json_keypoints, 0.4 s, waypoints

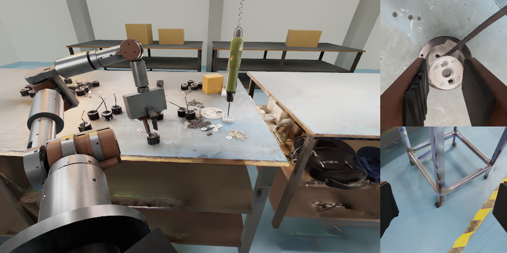R 673 -469 -340, 77 0 -64, 0 -100 0, 72. L 409 609 66, -1 -19 -98, -100 6 -1, 24. Base. Head 49 32. Camera 122 55 437, 57 64 -52, 75 -66 0
{"right": {"points": [581.1, -468.8, -262.8, 673.3, -423.4, -339.9, 672.9, -515.4, -339.7]}, "left": {"points": [409.9, 631.8, 183.6, 386.9, 610.9, 65.6, 431.2, 608.0, 65.8]}, "base": [0.0, 0.0, 0.000], "head": [0.849, 0.550]}

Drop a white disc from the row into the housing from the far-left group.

{"right": {"points": [581.0, -468.8, -262.9, 673.2, -423.3, -340.1, 672.7, -515.3, -339.9]}, "left": {"points": [409.3, 631.4, 181.9, 388.1, 610.2, 63.9, 428.7, 607.6, 64.1]}, "head": [0.849, 0.549]}
